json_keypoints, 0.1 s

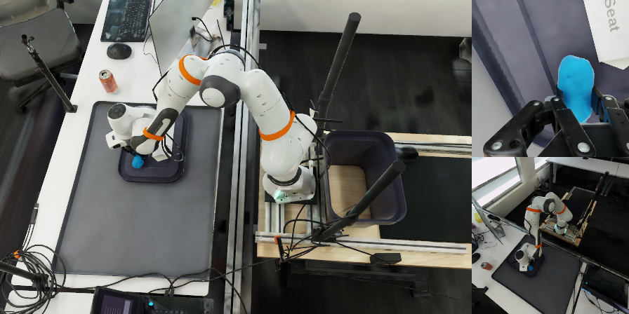R -75 -607 45, 2 1 -100, 28 96 2, 35. Camera 609 -148 1454, -45 -3 -89, -7 100 0
{"arm": {"points": [-77.1, -608.8, 165.0, -82.7, -634.0, 44.6, -67.2, -580.8, 45.5]}}

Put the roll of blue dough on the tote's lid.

{"arm": {"points": [-77.1, -612.8, 159.9, -79.6, -622.4, 39.9, -74.0, -603.0, 39.9]}}
